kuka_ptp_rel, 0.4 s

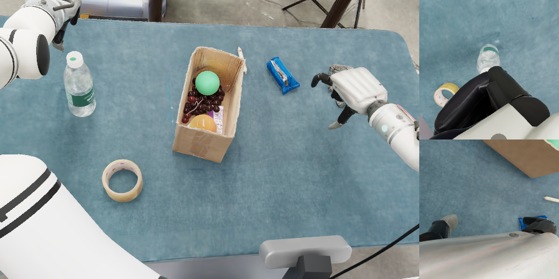R joints 43 -59 13 -123 -33 61 -50, 421 -196 207, 10 28 -96, 93 30 19, 94, tips -7 77 137, -19 156 147, -16 82 75, -38 83 72, -49 78 67. L joints -72 -41 3 -87 35 15 20, 526 353 286, 0 0 -100, 95 -31 0, 58, tips 6 82 127, 31 133 149, 25 75 72, 42 70 77, 58 68 66. Camera 9 204 880, 43 -17 -89, -7 -99 15

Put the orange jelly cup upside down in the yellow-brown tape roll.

R: PTP_REL {A1 14.53, A2 -1.81, A3 2.16, A4 1.83, A5 21.08, A6 -1.28, A7 -6.37}
R: GRIP(88.0)
R: SET_thumb({thumb_x 0.1, thumb_y 1.2, thumb_z -0.7})
R: SET_index({index_x -0.2, index_y -1.6, index_z 0.3})
L: GRIP(65.1)
